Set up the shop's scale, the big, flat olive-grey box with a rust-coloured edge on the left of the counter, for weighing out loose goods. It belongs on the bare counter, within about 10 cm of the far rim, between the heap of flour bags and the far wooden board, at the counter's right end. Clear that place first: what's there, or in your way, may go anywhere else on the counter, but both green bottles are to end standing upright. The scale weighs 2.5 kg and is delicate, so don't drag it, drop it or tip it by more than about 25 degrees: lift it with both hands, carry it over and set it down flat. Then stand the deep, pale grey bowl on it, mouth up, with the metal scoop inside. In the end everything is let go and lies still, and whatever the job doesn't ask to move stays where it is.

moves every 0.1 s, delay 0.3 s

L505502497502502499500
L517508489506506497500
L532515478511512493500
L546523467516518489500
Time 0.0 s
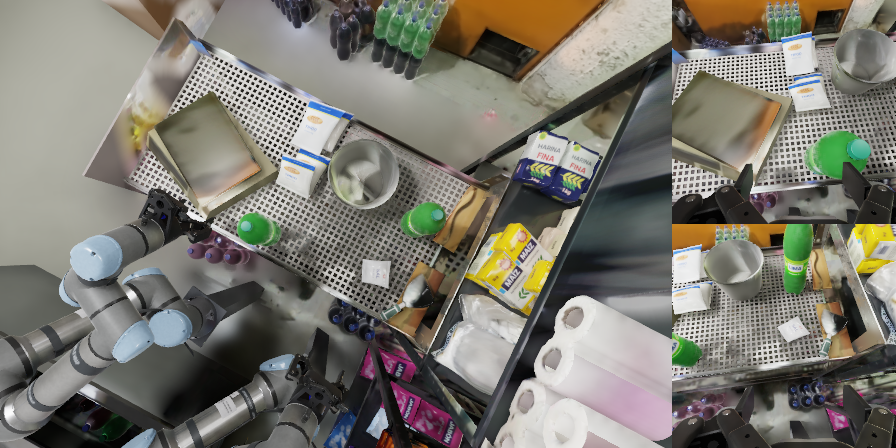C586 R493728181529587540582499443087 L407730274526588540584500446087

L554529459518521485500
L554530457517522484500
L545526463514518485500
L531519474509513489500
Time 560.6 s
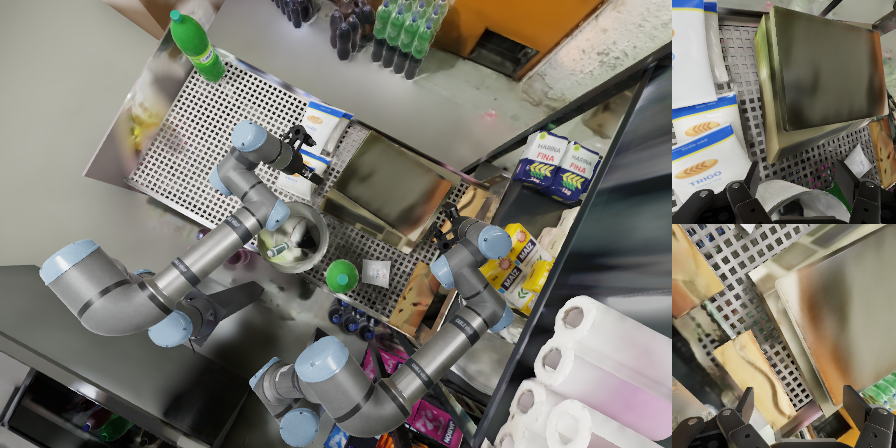C586 R588785272498597524450478584087 L479775306546588489569456442075

R501499498 L480500487503501502500
L479500487503501503500
L479501487503501503500
L479501486503501503500
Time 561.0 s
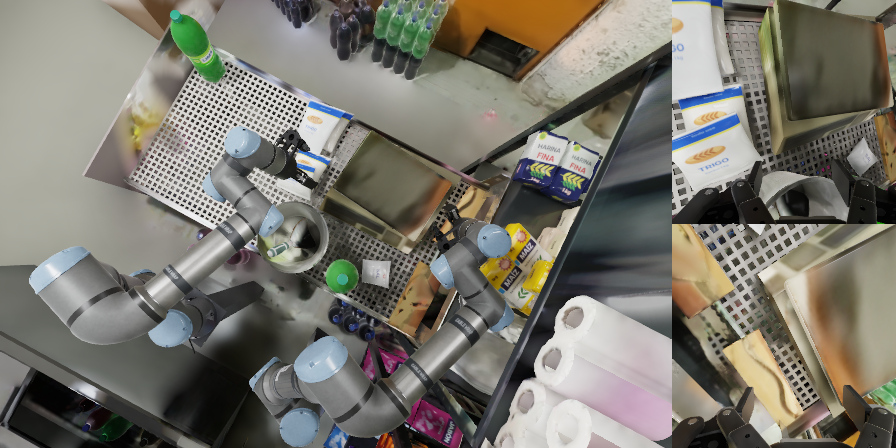C586 R589785270499598521450482585087 L475774303545589490569459441072

L481501487503501502500
L481501487503501502500
L481502487503501502500
L480502487503501502500
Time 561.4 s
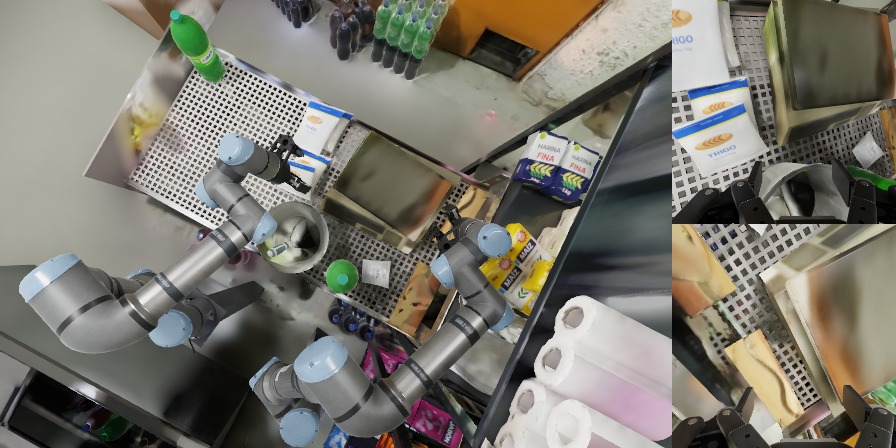C586 R589784270500598520450482585087 L469774300542590492569462439071

L479502487503501502500
L479502487503501502500
L479502487503501502500
L481502488503501502500
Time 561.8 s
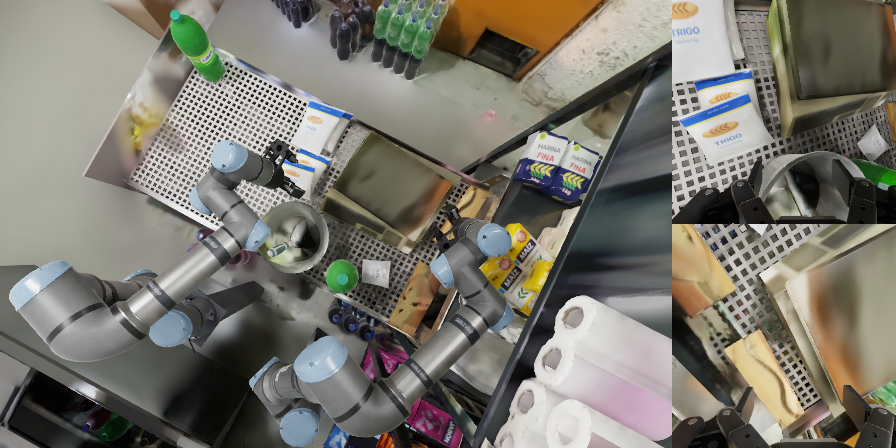C586 R589784270500598520450483585087 L465774297541591494570465438072

L481503488503501503500
L481504487503501503500
L480504487503501503500
L479505486503501502500
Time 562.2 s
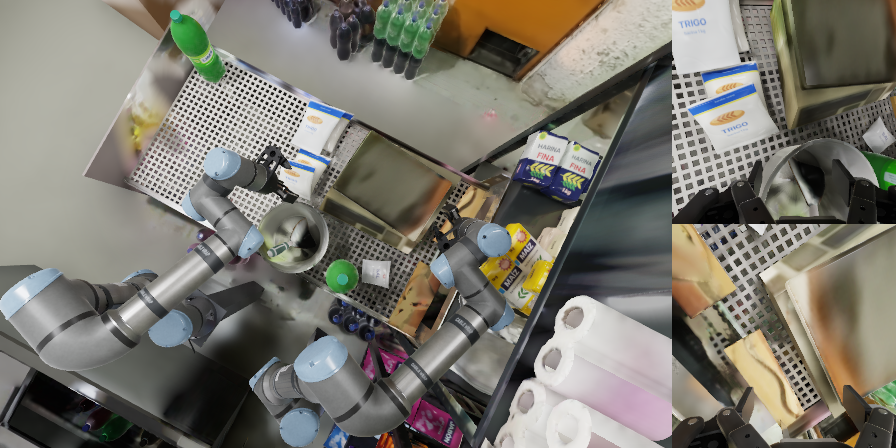C586 R589784270500598520450483585087 L460775294539592496570467436072

L479505486503501502500
L479505487503501502500
L481504488503501502500
L481505488503501502500
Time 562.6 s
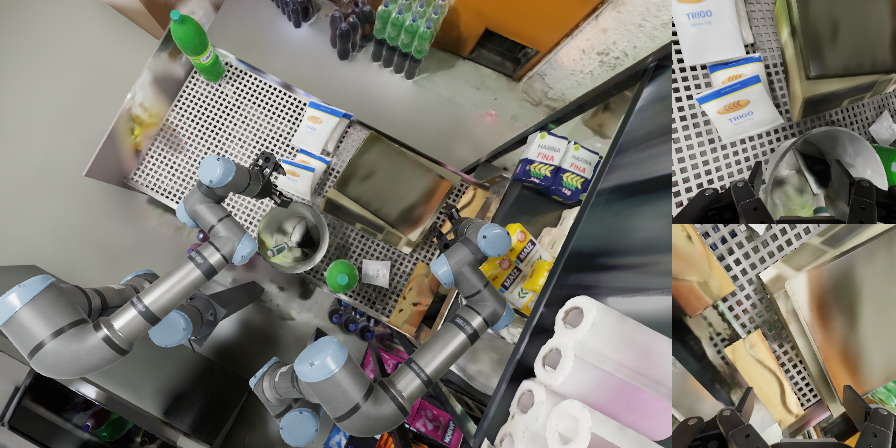C586 R589784270500598520450482585087 L455775291537593498570470435072

L481506488503501502500
L481507487503501502500
L481507487503501503500
L481507487503501503500
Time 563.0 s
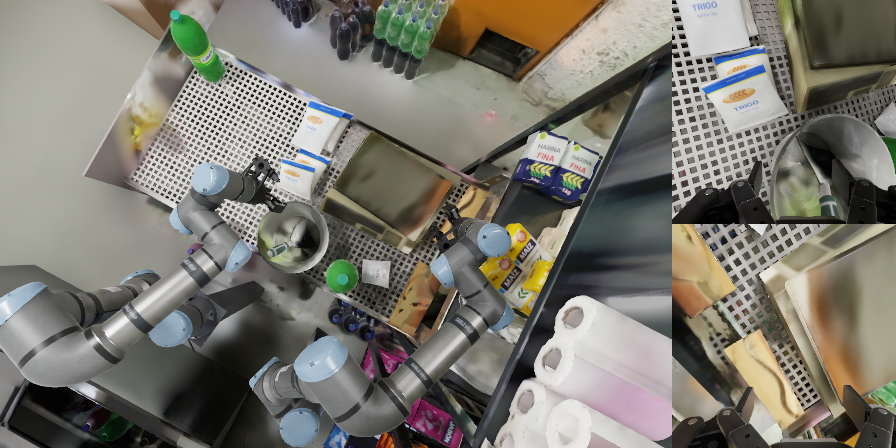C586 R589785270500598520450482585087 L450776288536593500570473434072

L482507488503501503500
L483507489502501502500
L486506491
L488507492502501501495
